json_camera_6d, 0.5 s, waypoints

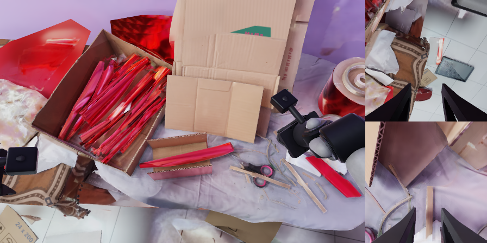R 262 39 656, -10 12 99, 84 -52 15, 29. L -335 119 498, 10 43 90, 16 88 -44, 35. Camera 664, -10 -43 -90
{"right": {"position": [0.262, 0.039, 0.656], "rotation": [-0.531, -0.846, 0.045, 0.841, -0.520, 0.146], "gripper": 0.029}, "left": {"position": [-0.335, 0.119, 0.498], "rotation": [0.981, -0.191, -0.023, 0.162, 0.883, -0.441], "gripper": 0.035}}

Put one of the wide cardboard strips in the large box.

{"right": {"position": [0.261, 0.046, 0.678], "rotation": [-0.518, -0.854, 0.049, 0.850, -0.507, 0.145], "gripper": 0.031}, "left": {"position": [-0.335, 0.119, 0.498], "rotation": [0.981, -0.192, -0.021, 0.163, 0.882, -0.441], "gripper": 0.036}}
